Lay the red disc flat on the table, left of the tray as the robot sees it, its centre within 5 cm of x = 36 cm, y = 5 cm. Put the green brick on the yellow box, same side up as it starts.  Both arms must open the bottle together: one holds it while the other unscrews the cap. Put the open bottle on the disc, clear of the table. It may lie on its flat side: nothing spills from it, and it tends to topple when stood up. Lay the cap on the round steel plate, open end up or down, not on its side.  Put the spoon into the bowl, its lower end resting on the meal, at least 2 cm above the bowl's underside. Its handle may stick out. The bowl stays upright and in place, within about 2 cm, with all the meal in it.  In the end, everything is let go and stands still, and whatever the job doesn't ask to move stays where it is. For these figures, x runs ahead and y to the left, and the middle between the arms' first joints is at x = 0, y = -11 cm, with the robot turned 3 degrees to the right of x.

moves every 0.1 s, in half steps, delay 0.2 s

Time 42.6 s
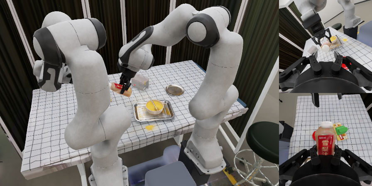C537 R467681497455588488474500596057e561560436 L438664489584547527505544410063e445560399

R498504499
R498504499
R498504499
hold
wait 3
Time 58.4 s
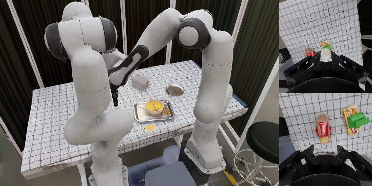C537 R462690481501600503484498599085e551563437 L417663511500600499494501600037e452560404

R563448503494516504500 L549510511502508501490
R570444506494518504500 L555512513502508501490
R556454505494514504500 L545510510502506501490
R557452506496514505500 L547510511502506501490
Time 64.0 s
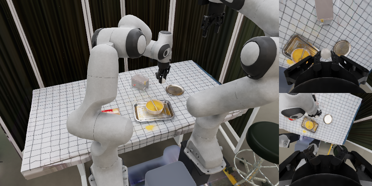C537 R587596500500600502581499559085e599567387 L537686529502600505567495574037e478577433

R498492512 L589566555496508499490
R498496506 L575578563
L563588567
R497500497 L551594571
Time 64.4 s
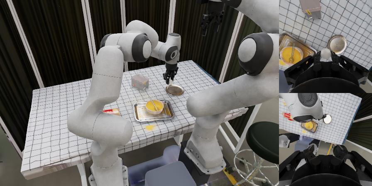C537 R587595502501600501581499558085e598565389 L549691533502600505572495569037e484586439

R498500495 L544598573
R496500494 L539598569
R496500494 L534598565
R494500494 L525590549
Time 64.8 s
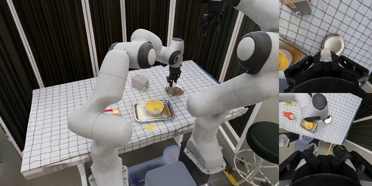C537 R587594503501600500580499559085e597565390 L556702540503600504573495569037e489598446

R496500494 L517580536
R498500495 L510564525
R498500495 L506552519
R499500496 L505534517
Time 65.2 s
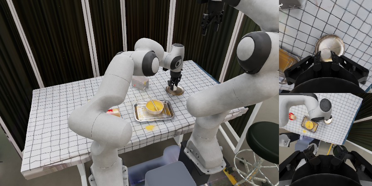C537 R587594503500600500580500559085e597565390 L559713545503600503572496569037e493609451

R499502496 L505524515
L505518515
R499504497 L505518515
R498504499 L504520512
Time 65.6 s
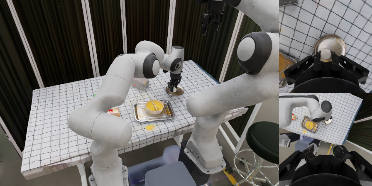C537 R586594502500600501580500559085e597565390 L559716546503600503572496569037e494613451

R498506499 L504518512
R498506499 L503512510500502500523
R500504500 L503504510502502501523
L502496505502500501523
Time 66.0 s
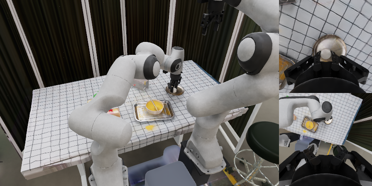C537 R586594502500600501580500560085e598565389 L560719546502600503572496569037e494615452

L499498502500500500517
hold
L499496497
L499496497
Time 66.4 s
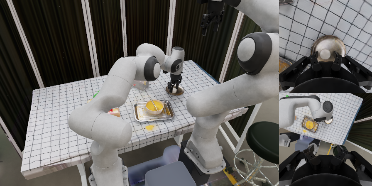C537 R586594502500600500580500560085e598565389 L560719548502600504573496569059e495616452

L499498497
L499498497
L499498497
L499498497
L499498497
L498468495
L498440495
L496414492
L497402490
L497408486
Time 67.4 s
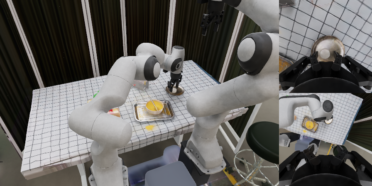C537 R586594502500600500580500560085e598565389 L560716548502600504573496569059e494615452

L498424482
L499452478
L500466477
L502476477495500496500
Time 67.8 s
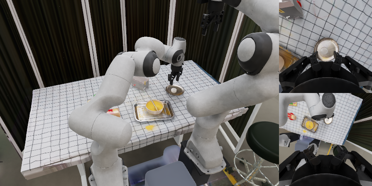C537 R586594502500600501580500560085e598565389 L559702550501600506573496569059e494609450

L502476477495500496500
L502476477495500496500
L502474477495500496500
L504474476495500496500
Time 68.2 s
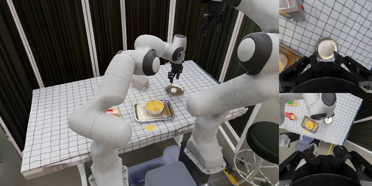C537 R586594502500600501580500560085e598565389 L559699549500600506573496568059e493607449

L504476476495500496500
L504478476493500495500
L504484476494498494500
L504490478494498494500
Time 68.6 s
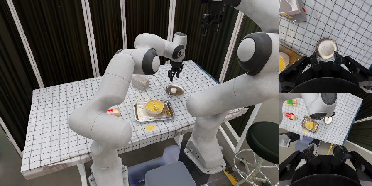C537 R586594502500600501580500560085e598565389 L559695549500600506573496568059e493606449

L504494478496498494500
L504498478496500494500
L503498480496500494500
L505496480496500494500
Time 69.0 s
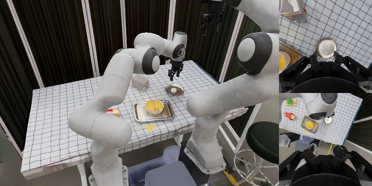C537 R586594502500600501580500559085e598565389 L559694549500600506573496568059e493605448

L503496486
L501496492
L499498497
hold
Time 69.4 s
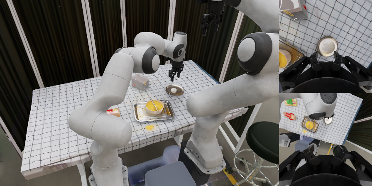C537 R586594502500600501580500559085e598565389 L560694547501600504573496569059e493603448

hold
hold
hold
L504502501
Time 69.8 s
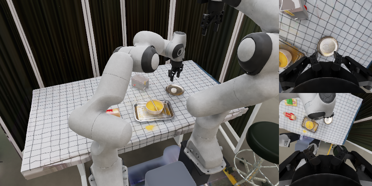C537 R586594502500600501580500559085e598565389 L559693546502600504573496569059e492602447

L504502501
hold
hold
hold
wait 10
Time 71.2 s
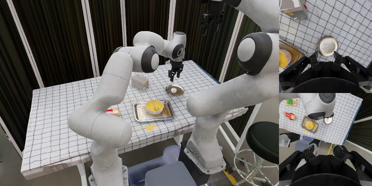C537 R586594502500600501580500559085e598565389 L559694546502600504573496568059e492602447

done
